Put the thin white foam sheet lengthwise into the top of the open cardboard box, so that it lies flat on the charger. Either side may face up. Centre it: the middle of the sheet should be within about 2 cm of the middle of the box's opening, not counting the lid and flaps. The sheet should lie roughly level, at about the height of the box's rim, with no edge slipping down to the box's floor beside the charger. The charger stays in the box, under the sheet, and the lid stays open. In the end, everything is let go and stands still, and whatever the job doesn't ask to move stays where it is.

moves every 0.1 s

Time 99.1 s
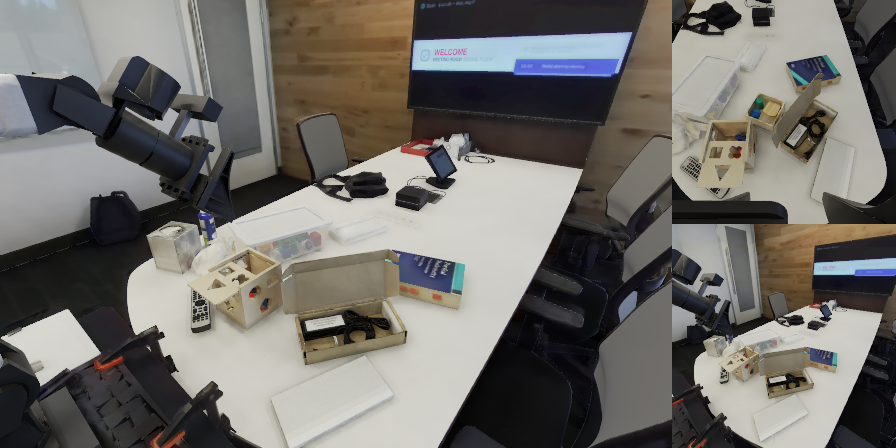C528 R453564378549565558577499436074

R503503501
R513510504499502501500
R526523508497504503500
R542542510494507506500
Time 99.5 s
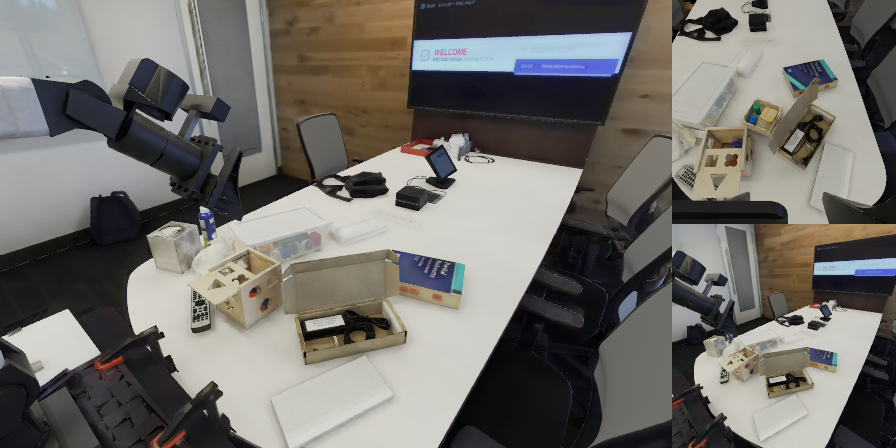C528 R459566380551564557575499434074

R554560509492508509500
R561573504492509510500
R565583496492510510500
R564593487493510511500
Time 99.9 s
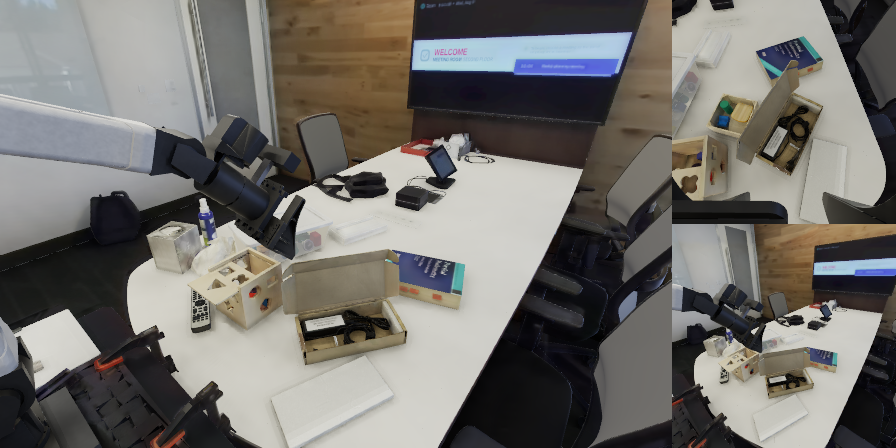C528 R481588381553571546565500424074

R560602477493510513500
R552607468493510514500
R543608462494510513500
R532603459496509512500
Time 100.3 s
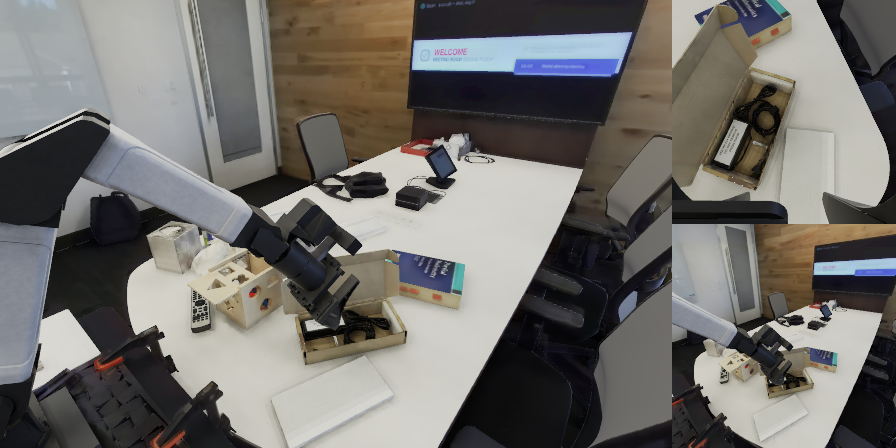C528 R500622371550580534553503416074

R520595458497508512500
R510582461497506511500
R503566469498504509500
R499545480499502506500
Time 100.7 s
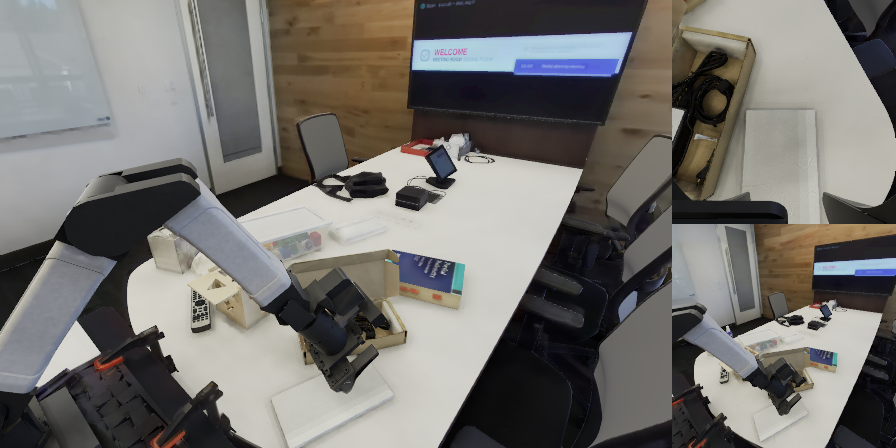C528 R505645359546585528545505411074

R497525490500500504500
R496514496500499503500
R496511498
R495511497
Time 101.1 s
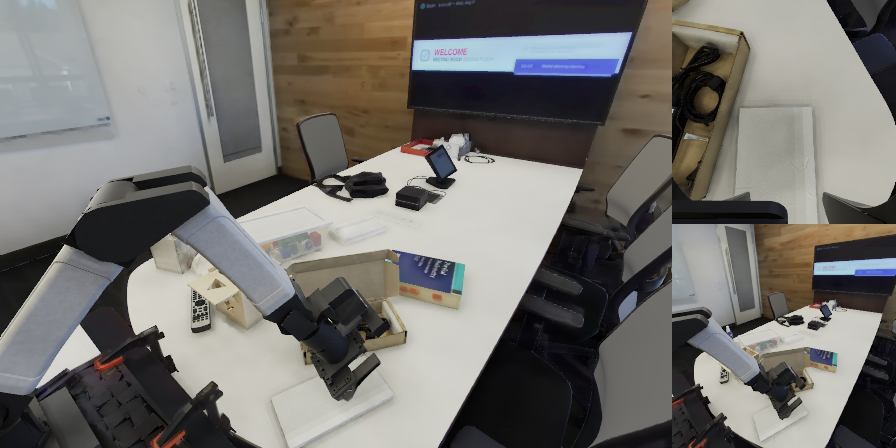C528 R506648358545585528545506411074

R495512497499499503500
R494512496499499503500
R495511496
R496508497
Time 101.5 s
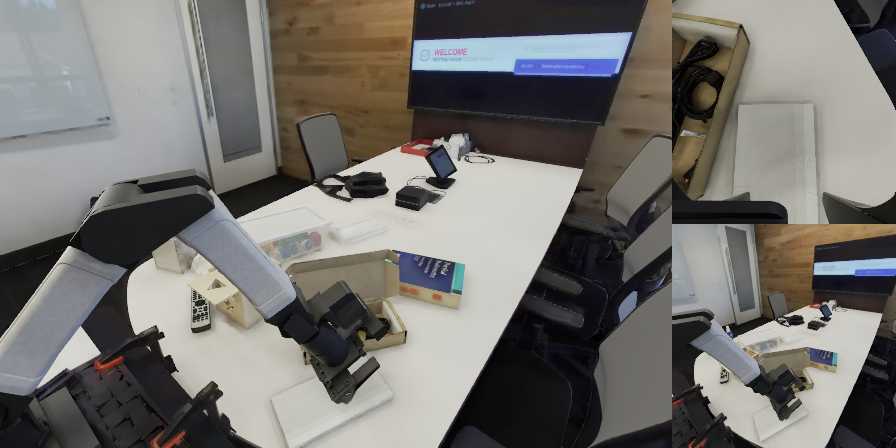C528 R505650357543586528545506411074

R497505498
R498502499
hold
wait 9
R499508495
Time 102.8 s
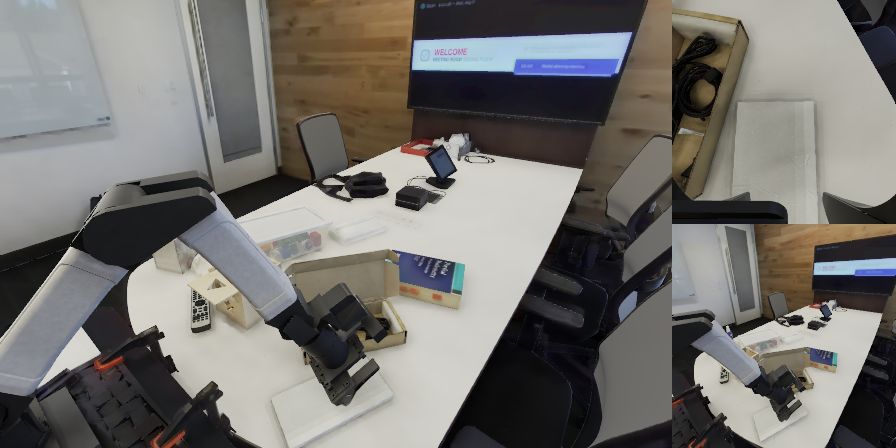C528 R505651357543586528546506411074

R500516490
R499522491
R495524493
R494520498
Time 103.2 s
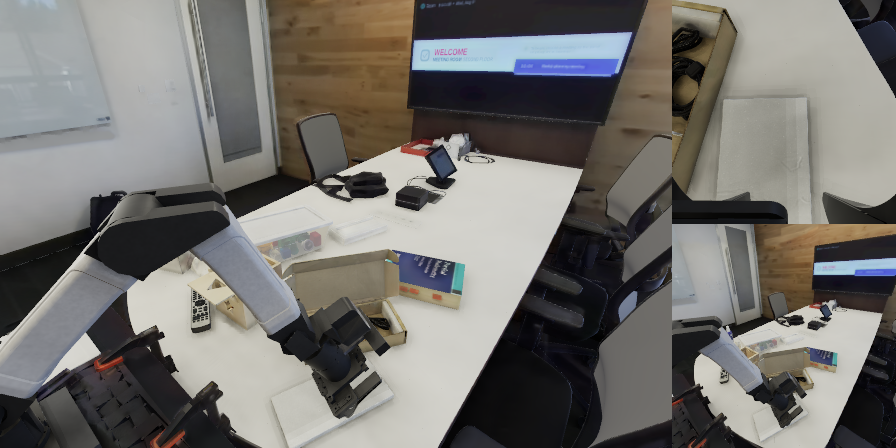C528 R506656355544586527545506411074

R494515500
R496511500
R496510500
R496510500
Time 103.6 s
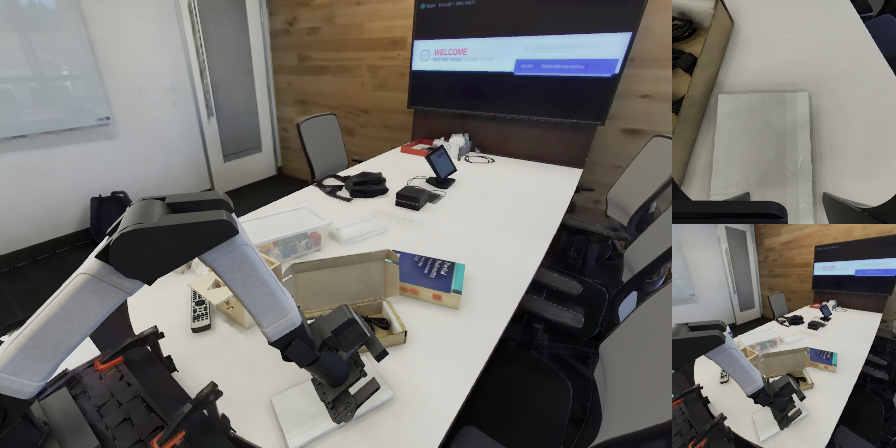C528 R505660355543586528545506411074

R497510500
R497510500
R497510501
R498509501
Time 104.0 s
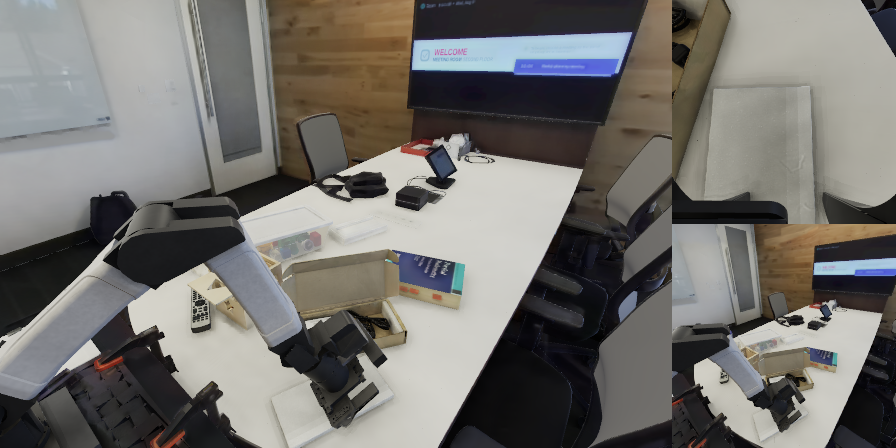C528 R505663354543586527545506411074

R499509501
R499506501
R499504501
R499503501
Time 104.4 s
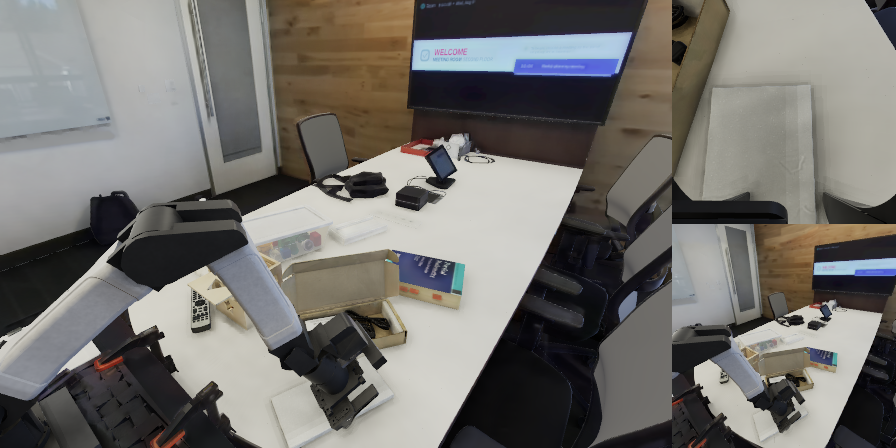C528 R505664354543586528545506411074

R499503501
R499503501
R499503501
R499503501
R499503501
R499502501
R499502500
R499502500
R500502500
R499502500
R500502500
R499502500
R499503499500501500485
R500504499500501500485
R499503498499501501480
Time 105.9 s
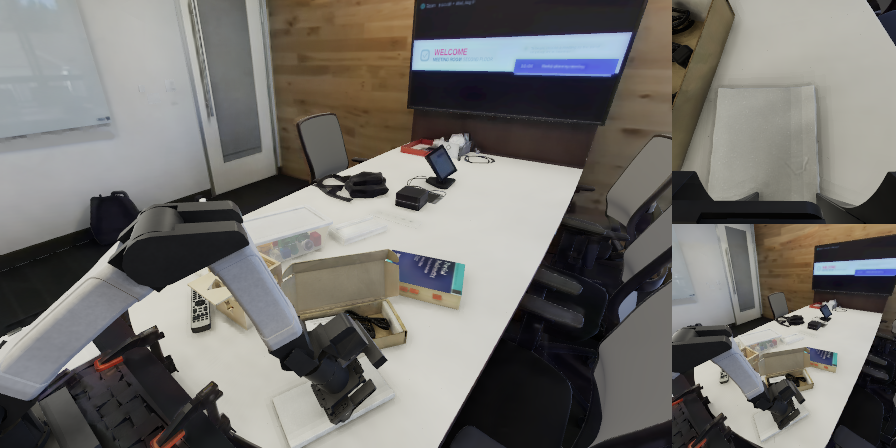C528 R505664355543585530546508412055

R498502497498501501488
R498502496498501501479
R495504495498501502491
R495503496499501502482
